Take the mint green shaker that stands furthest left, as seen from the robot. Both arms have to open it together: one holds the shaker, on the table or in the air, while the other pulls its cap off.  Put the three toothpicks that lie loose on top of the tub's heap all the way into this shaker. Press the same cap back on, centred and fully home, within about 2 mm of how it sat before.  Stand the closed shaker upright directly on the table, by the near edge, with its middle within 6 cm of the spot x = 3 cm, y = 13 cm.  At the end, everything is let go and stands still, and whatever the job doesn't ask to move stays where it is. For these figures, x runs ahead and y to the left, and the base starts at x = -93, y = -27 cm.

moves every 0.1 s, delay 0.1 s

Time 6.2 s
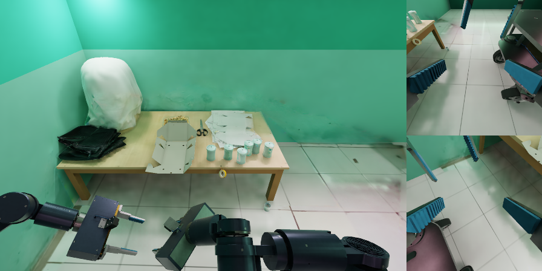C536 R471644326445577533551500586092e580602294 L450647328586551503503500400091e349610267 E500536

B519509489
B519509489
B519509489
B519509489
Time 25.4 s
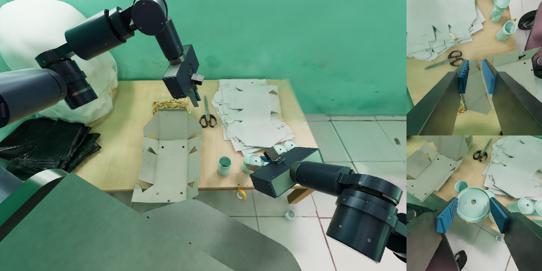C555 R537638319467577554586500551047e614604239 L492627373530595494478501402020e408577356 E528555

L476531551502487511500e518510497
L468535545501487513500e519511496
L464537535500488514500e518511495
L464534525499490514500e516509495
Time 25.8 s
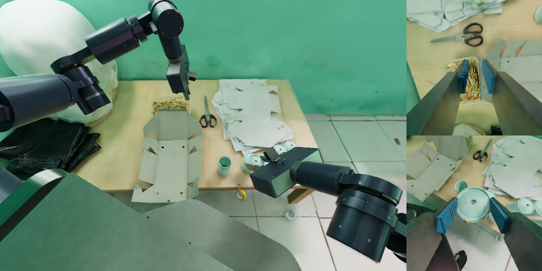C555 R537638319467577554586500551047e614604239 L481640393514599501496501400020e415581355 E528555

L469527515499493512500e513507496
L481516506499496507500e507505497
L493506502e503502499
hold
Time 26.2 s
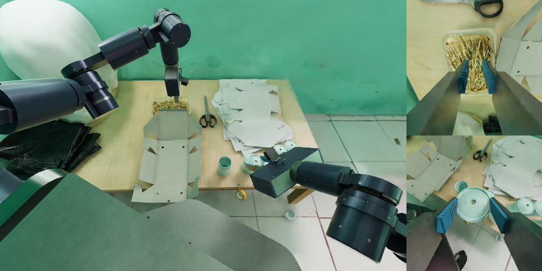C555 R537638319467577554586500551047e614604239 L470650399500600500505500400020e419584353 E528555

hold
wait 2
L499508500e499504499
L497522500500498500500e498510497
L496525500e497512496
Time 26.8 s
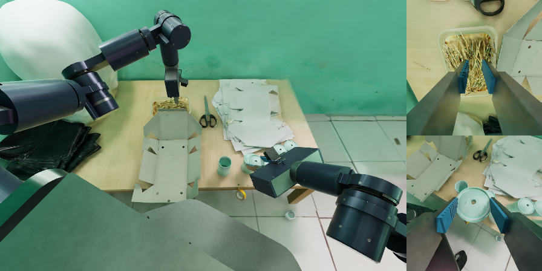C555 R537638319467577554586500551047e614604239 L470652399500600500506500400020e419585353 E528555

L497513500e499506498
L499503500
hold
hold
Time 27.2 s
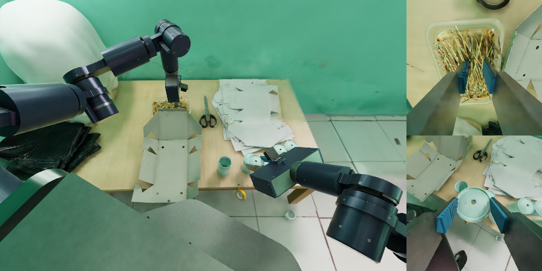C555 R537638319467577554586500551047e614604239 L469657399500600500507500400020e419588352 E528555

hold
L500502501
L500503501
L500503501
L500504501
L500503500499499500480
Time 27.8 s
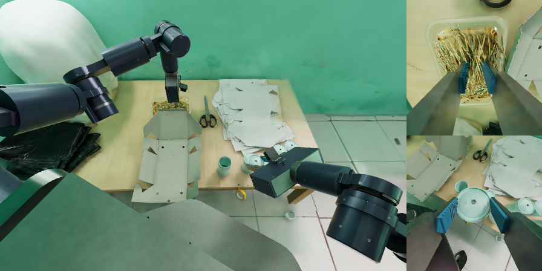C555 R537638319468577554586500551047e614604239 L468658399500600500507500400020e419588352 E528555

L500501500499499500480
L500500500500500500495
hold
hold
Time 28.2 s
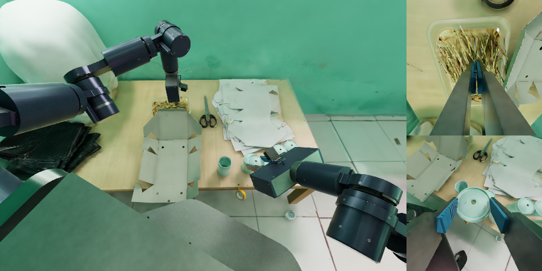C555 R537638319468577554586500551047e614604239 L469658400500600500508500400002e419587352 E528555

hold
L500496500
L500492500
L503484496
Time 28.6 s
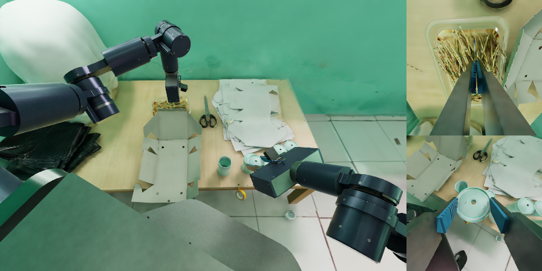C555 R537638319468577554586500551047e614604239 L469658399500600499508499400002e419587352 E528555

L506477493
L512472485500502498498
L517469477500505495498
L520470472499508492498
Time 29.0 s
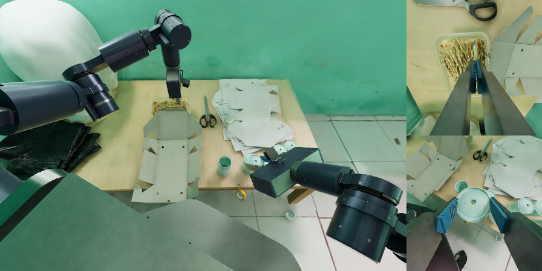C555 R537638319468577554586500551047e614604239 L473647394502600500505499400002e419586353 E528555

L521473470499511489498
L522474469499512488498
L522475469499511488498
L523475469499511488498
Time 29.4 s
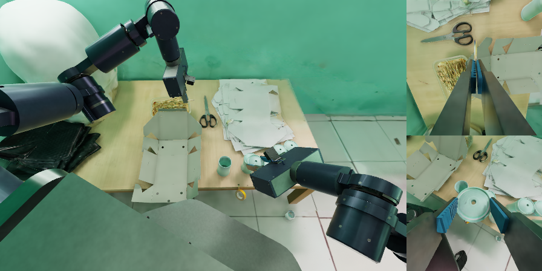C555 R537638319467577554586500551047e614604239 L482635382518598497490499401002e415588352 E528555

L523474469499512489498
L518479475499509491498
L513485482499506493498
L506493491500503497498
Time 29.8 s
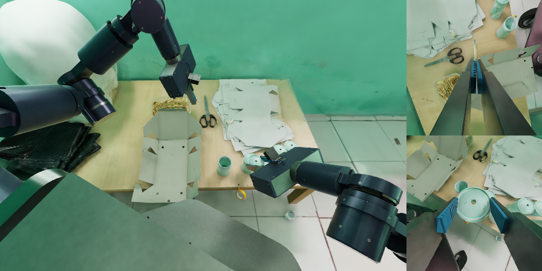C555 R537638319467577554586500551047e614604239 L490626371531595492476500403002e414590352 E528555

L501499498
hold
hold
L505505495499502498498e500505498
L517517482496506493498e500519491
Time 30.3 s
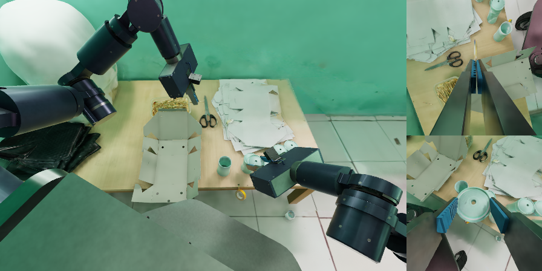C555 R537638319467577554586500551047e614604239 L492625369533594491473500404002e415592351 E528555

L530530466493509487498e500536482
L539537452490510482498e498549472
L541537444489510478498e496554464
L539533442489508476498e492554457
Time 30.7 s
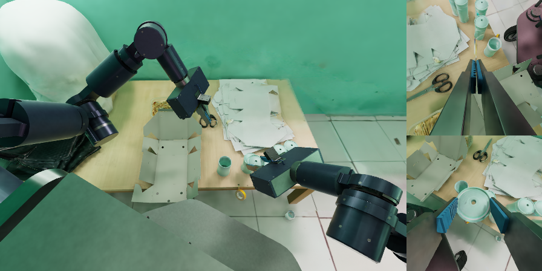C555 R537638319468577554586500551047e614604239 L505637353550583476460497408002e414606342 E528555

L534526446490504477498e491550453
L526518456491500480498e491541454
L517511469493498485498e492530462
L509506482496499491498e494517476
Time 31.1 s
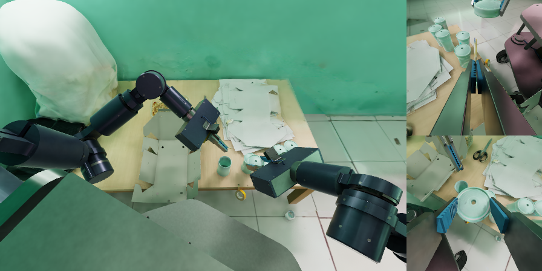C555 R537638319467577554586500551047e614604239 L518646333571560463455500411002e410624325 E528555

L503503493499499496498e497506491
hold
hold
hold
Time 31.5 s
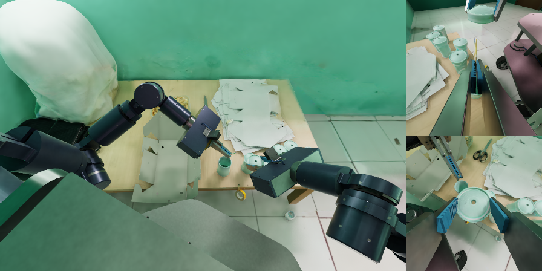C555 R537638319467577554586500551047e614604239 L520647330575554463456501410002e409628319 E528555

hold
L501511500e500501498
L501533500e499505491
L499539499e499506489
L499520499e500503495
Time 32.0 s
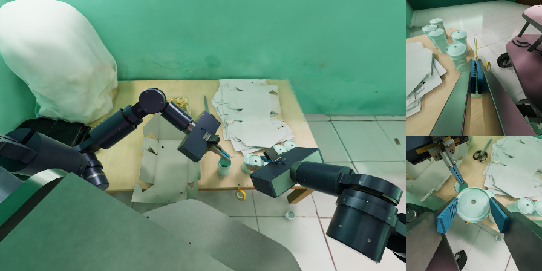C555 R537638319467577554586500551047e614604239 L520655330575555463455501411002e408629318 E528555

L500505500
hold
hold
hold
L500500500500500500514
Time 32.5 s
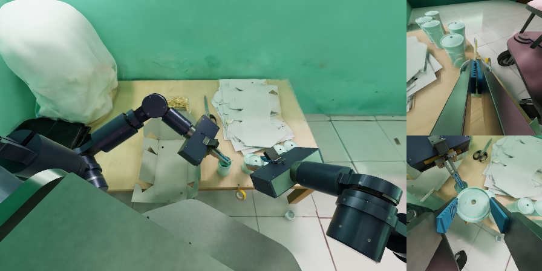C555 R537638319467577554586500551047e614604239 L519659330575555463456500410002e408630316 E528555

L500500500500501500506
hold
hold
hold
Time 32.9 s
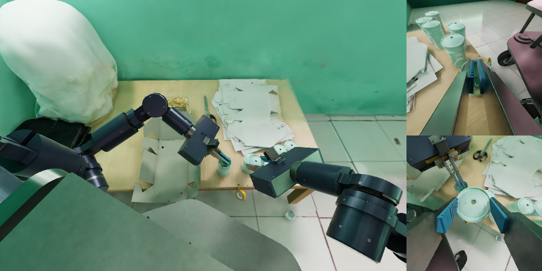C555 R537638319467577554586500551047e614604239 L519659330575555463455500411006e408630317 E528555

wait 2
L500494500
L500487501500499501500
L492478513502497506500
L484473524503496510500
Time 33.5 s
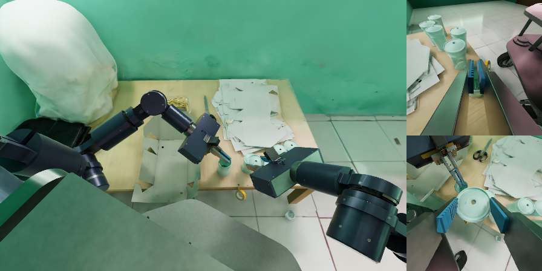C555 R537638319467577554586500551047e614604239 L519655331574556463457499410006e408629319 E528555

L478470533505494513500
L475469538506493515500
L474469539507493516507
L474468539507493516507
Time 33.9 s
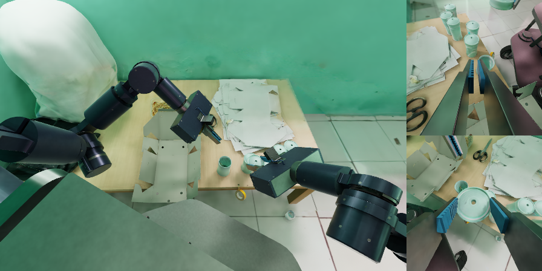C555 R537638319467577554586500551047e614604239 L510642344564572474466497406008e409619331 E528555

L474467540507493515500
L475467540506493515500
L480474532505494513500
L484479524504495510500
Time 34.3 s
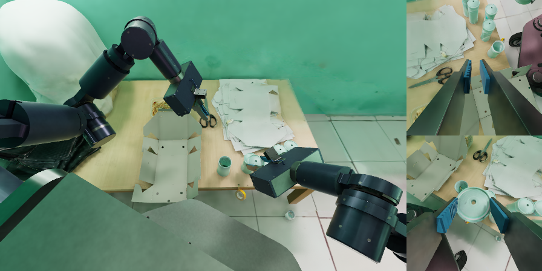C555 R537638319467577554586500551047e614604239 L499630360548587487476499403013e412604344 E528555

L492489512502498505500
L498496504
hold
hold
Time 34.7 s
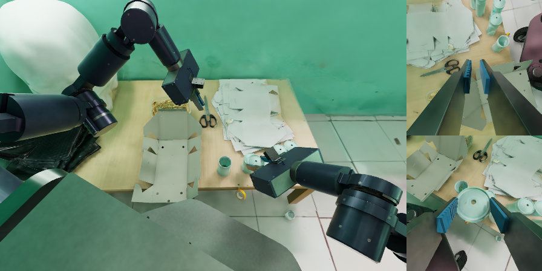C555 R537638319467577554586500551047e614604239 L496626365543590491480500402013e414597348 E528555

hold
L500502502500499501500e501500500
L500506509499496502500e502497501
L499510518498493504500e504494503
L497514527498491506500e506490504
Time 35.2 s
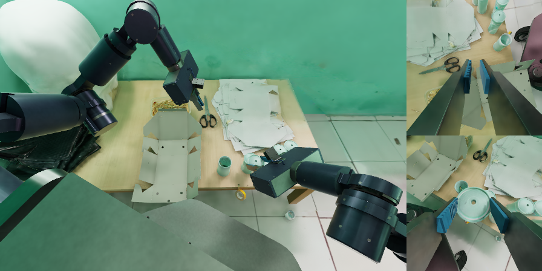C555 R537638319467577554586500551047e614604239 L496628368541591491483498401013e414596349 E528555

L495518534497489507500e507488505
L490522539497486509500e508486506
L485523542498485510500e509484506
L479524542499484511500e509483506
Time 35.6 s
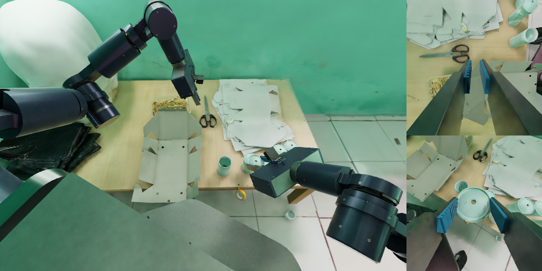C555 R537638319468577554586500551047e614604239 L492636382531595494502493400013e417591351 E528555

L473523541499484511500e509482506
L468522540499484511500e509481505
L465519536500484512500e509481505
L463515531500486511500e508482504
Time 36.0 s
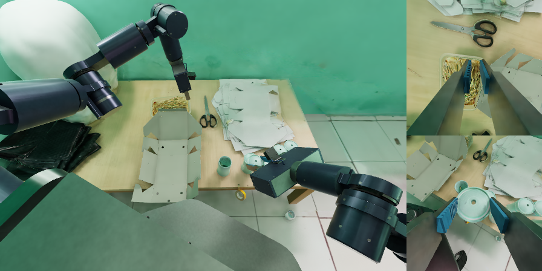C555 R537638319468577554586500551047e614604239 L480647399515599497527493404013e421584353 E528555

L464512526500488509500e507485503
L469509519500490508500e506488502
L476505513501493506500e505490502
L486502508501496504500e502494501
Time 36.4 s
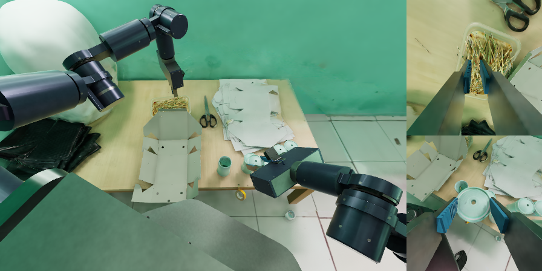C555 R537638319468577554586500551047e614604239 L466651409502600499543498410013e424578354 E528555

L495501503e503496500
hold
hold
hold
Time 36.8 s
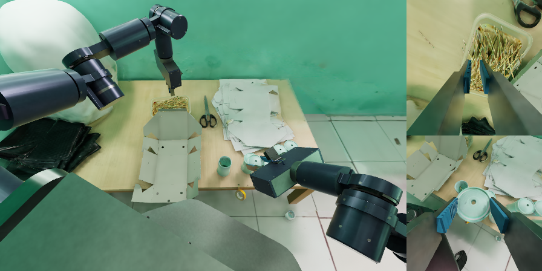C555 R537638319468577554586500551047e614604239 L463652410500600500546500411013e424577354 E528555

hold
L500507500e502501499
L502519500e505505498
L502520500e506506497
L501511499e504503498
L500503500
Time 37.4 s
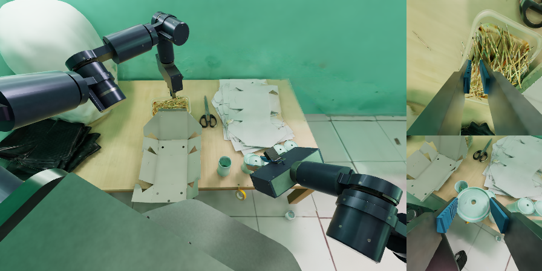C555 R537638319468577554586500551047e614604239 L464657411500600500546500411013e425578354 E528555

hold
hold
hold
hold
